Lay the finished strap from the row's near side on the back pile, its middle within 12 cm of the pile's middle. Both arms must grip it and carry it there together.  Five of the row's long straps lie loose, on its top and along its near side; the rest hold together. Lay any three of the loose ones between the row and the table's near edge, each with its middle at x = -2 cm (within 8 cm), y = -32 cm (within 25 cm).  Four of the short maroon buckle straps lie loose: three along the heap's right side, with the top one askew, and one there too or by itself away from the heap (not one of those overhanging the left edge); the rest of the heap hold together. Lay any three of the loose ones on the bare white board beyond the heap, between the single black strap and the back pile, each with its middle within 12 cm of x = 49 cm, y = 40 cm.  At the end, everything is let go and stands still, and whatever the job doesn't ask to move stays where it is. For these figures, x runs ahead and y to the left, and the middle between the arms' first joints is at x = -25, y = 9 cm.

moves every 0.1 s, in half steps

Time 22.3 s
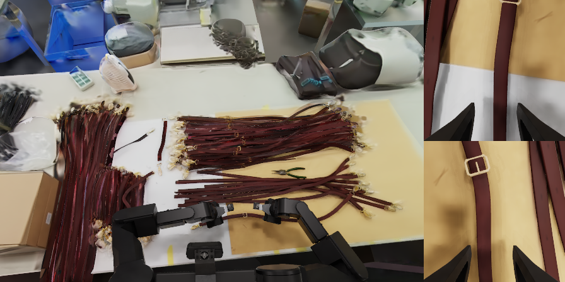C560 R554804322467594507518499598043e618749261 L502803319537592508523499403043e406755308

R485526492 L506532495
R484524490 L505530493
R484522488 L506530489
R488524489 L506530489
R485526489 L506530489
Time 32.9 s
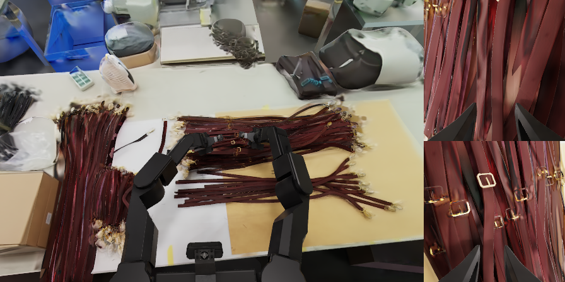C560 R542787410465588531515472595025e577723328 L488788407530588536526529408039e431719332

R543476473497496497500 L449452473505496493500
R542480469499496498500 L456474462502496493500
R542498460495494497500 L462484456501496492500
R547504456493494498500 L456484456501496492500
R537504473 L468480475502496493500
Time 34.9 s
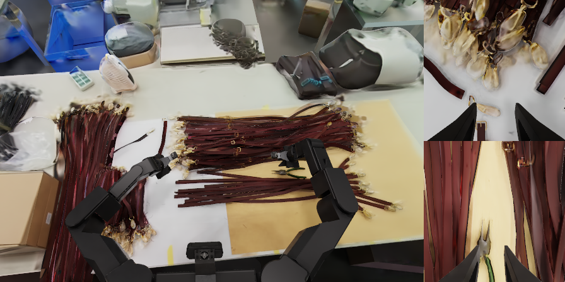C560 R575784378464593509496489599025e606715309 L439785377522588541551526418039e376728301

R547502469496498493500 L446484478502492499500
R542504471495498494500e515470487 L456482480503494497500
R536508465496494498500e515466487 L460482476503494495500
R557510455493494492500 L441490464502490496500
R552510465495498491500 L447490480504490499500
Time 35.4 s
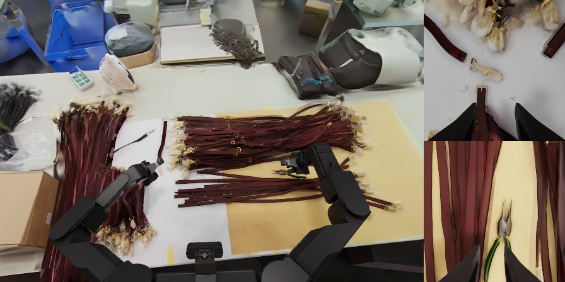C560 R585786370466594504492493599025e611709305 L424786369518589541558524422039e367725291

R539512471496496495500 L459490480505494496500
R535516467496492498500 L462492478505496496500
R550520456495496494500 L438498466502492499500
R545512469496500493500 L449494478502492499500
R537516470496498495500e508482491 L459494483503494497500e481494461
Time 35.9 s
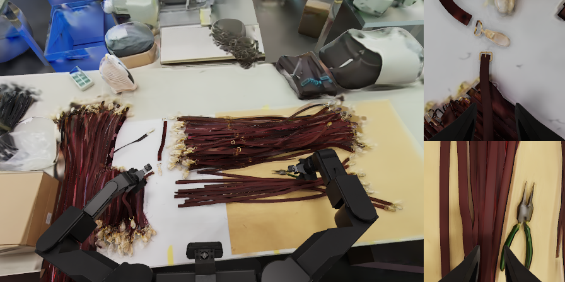C560 R594790362467595500489496599025e614707301 L410789362515590542563523426039e361722280

R530524471496494495500e505484496 L467494484506496495500e484498464
R539520466495496494500 L456502477504494499500
R536514474 L454498481504494502500
R525508480 L475488496
R523512480496498495500 L485488498504498499500
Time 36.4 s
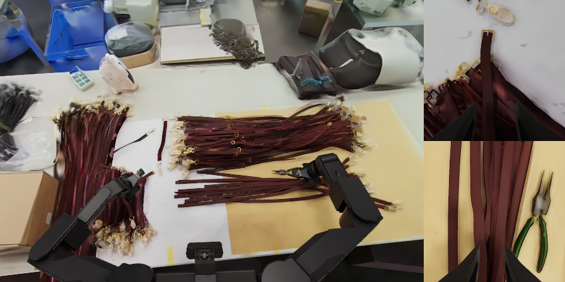C560 R599793358468595498486498599025e615706300 L402792357515590542566522428039e358721274

R523514480496498495500 L483488499
R521514482 L482490497
R520510483 L482488497
R523512480 L483488499504498499500
R521516479495498497500 L482490500
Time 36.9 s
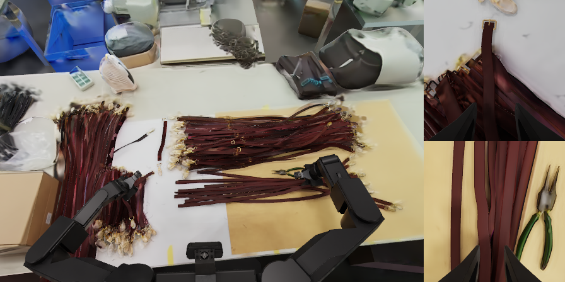C560 R601793356468595497486498599025e616706299 L399793355515589542567522429039e357720272

R520518477495498497500e500496500 L483490502504496499500
R517516483 L484488503
R512506487 L490486504
R513498497 L492484507
R511498498 L495484510
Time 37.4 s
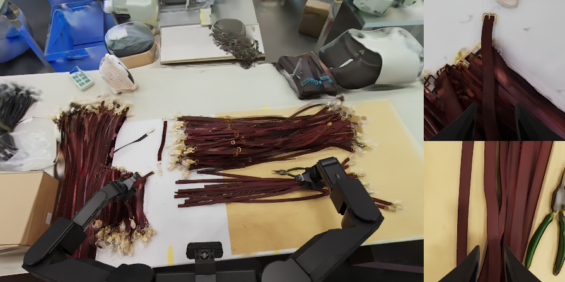C560 R602796354469595495484501599025e616706299 L398794353515590542567522429039e356720271

R513498497 L495484510
R511498498 L495484510
R509498498 L495484510
R504498499 L497488505
L498492504
L501494504
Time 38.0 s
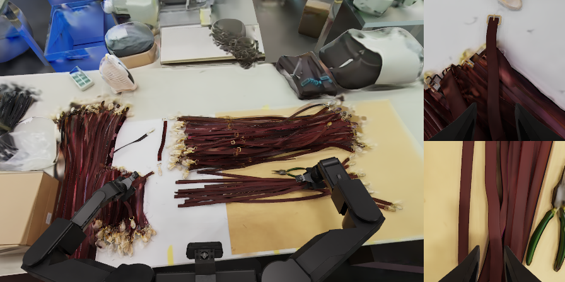C560 R603796353470595495485501599025e616705299 L397793354515589543568523430039e356719270

L503494503
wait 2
R498510501500498500500 L505512506
R497522503 L506528510
R494528500497496500500 L509540513
R493530498 L513546512
R485532498497494500500 L512544505
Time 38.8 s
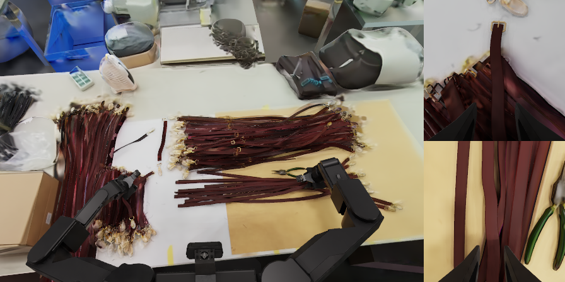C560 R604798355470595496484499599025e615706300 L398795358515587546568524431039e357722273

R483530496497494500500 L506540500
R488528495 L503538497
R486530496 L506536498
R486530496 L509538498
R486526496 L509538498
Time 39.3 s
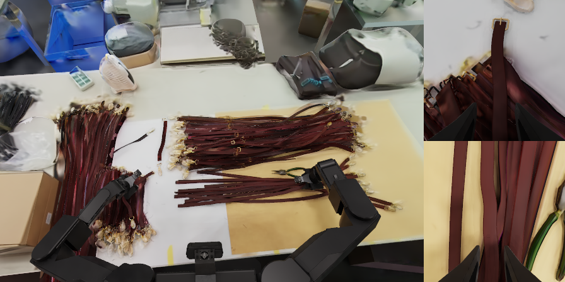C560 R603801355470595496483499599025e614708301 L398799360515587546569524432039e359724274

R488526495 L509536498
R488522495 L506530495
R486518496 L505526493
R486514496 L506522492
R486514496 L508522491
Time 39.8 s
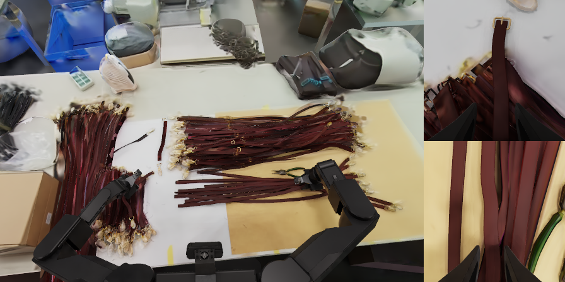C560 R603802354470595496483499599025e614708301 L397800360515587546569524432039e359725275

R486514496 L509522492
R486514496 L509522492
R489510499 L508518493
R493504501 L503510495
L502510496
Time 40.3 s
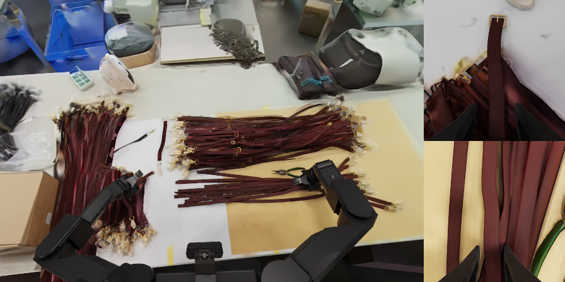C560 R601804354470595494482500598025e613709302 L398802360515588545569524431039e360726276

L502508496
L502508496
L502506496
L502506496
L502506496
L502502499
L503500500
R500500500500500500474 L503498500500498500460
R500500500500500500474 L503498500500498500460
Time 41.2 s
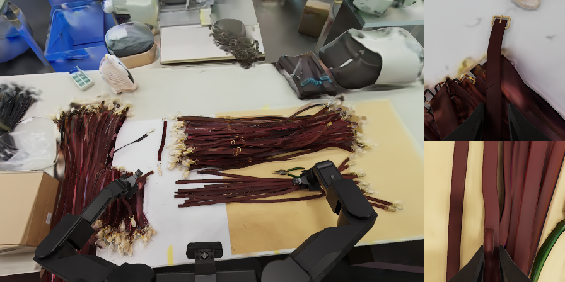C560 R601804354470595494482501598015e613710302 L397802361514588546570525433023e360726276

R500500500500500500485 L509502495497502500475
R500500500500500500485 L508504493497502500479
R500500500500500500485 L508502493499502498480
L506502495499502498480
R501474502 L503496495
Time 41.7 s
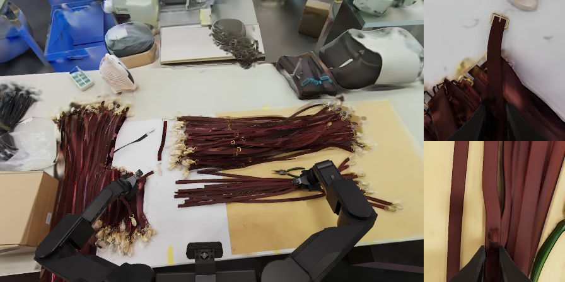C560 R602804353470595493482501598015e614709302 L398802361514588546569524432021e360726276

R500450500 L503490495
R500434506 L502488496
R504430510507500502490 L499484498
R507444505 L497482500
R504454502 L498480501
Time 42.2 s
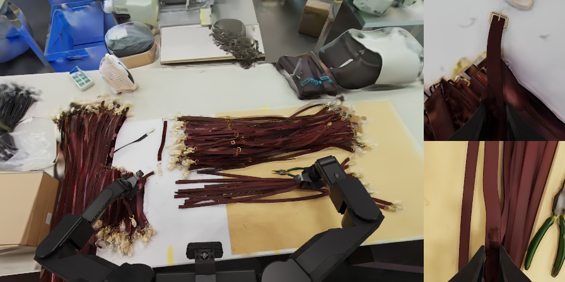C560 R601795353471595492481502598015e615705300 L399802360514589544569524431021e360726276

R504468505 L498482501
R504470507 L497480503
R505470503 L495478504
R505466503 L495476504
R507466502 L492476507
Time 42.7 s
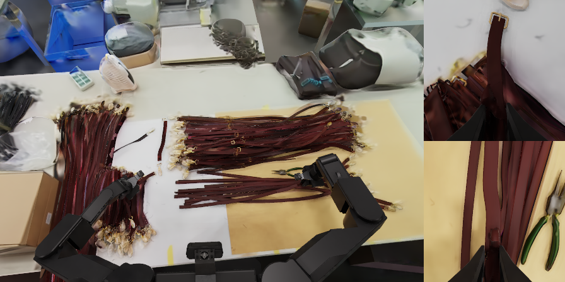C560 R601790353471595492481502598015e616702299 L399802359515589543568523430021e360726276

R507468502 L492476507
R505468503 L491476508
R505472503 L492476509
R505478503 L491478511
R507482502e503482495 L491476511
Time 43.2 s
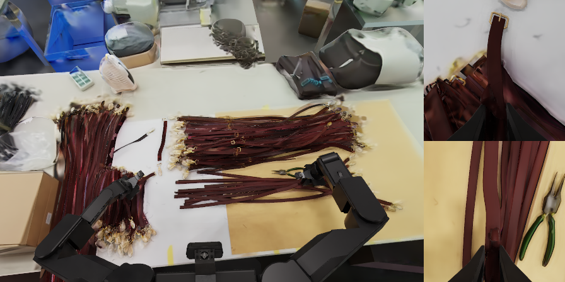C560 R600787354470595493481502598015e617701298 L400802359515589543568522430021e359725276

R507484502e503482495 L491476511
R514488498 L491478511
R510492496 L492480509
R509492498 L498486507
R504492502 L501490507
